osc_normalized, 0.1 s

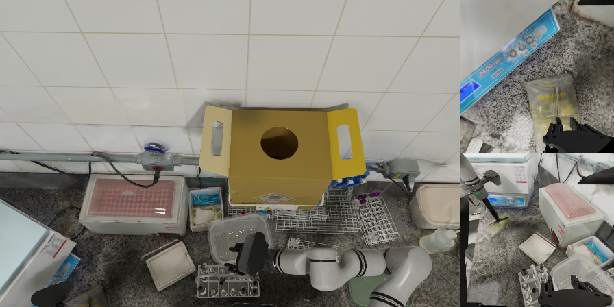R 259 54 220, 17 62 -77, 97 -26 0, 39. L 91 493 68, 13 4 -99, 39 -92 1, 21. Camera 71 39 1200, 48 3 -88, 4 -100 -1

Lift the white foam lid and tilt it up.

[0.000, 0.000, 0.000, 0.000, 0.000, 0.000, -0.30, 0.093, -0.119, 0.037, -0.023, 0.023, 0.004, 0.23]
